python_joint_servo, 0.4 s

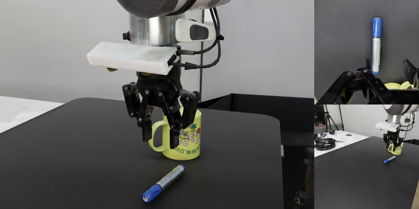R joints 8 18 -25 -143 13 159 75, 438 -171 93, -1 -4 -100, 97 -23 0, 53. Camera 264 328 316, 32 -90 -29, -94 -34 0
arm.servo_j([0.132, 0.319, -0.441, -2.489, 0.225, 2.769, 1.305])
arm.gripper.move(0.053)

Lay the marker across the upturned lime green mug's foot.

arm.servo_j([0.063, 0.341, -0.365, -2.506, 0.308, 2.807, 1.202])
